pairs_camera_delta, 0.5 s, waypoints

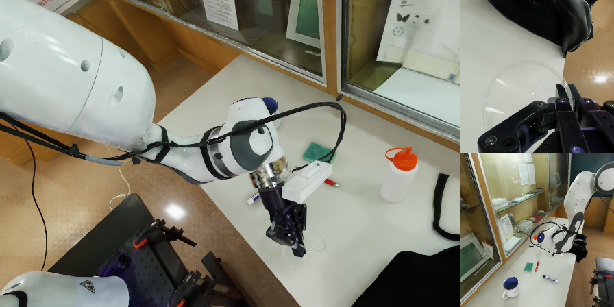R 153 213 549, 37 92 12, -67 36 -65, 7. Camera 700, -34 -53 -77

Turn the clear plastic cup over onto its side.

position x=+40 y=-12 z=+14 rotation rx=-16.2 ry=-39.7 rz=-5.5 grip=-7
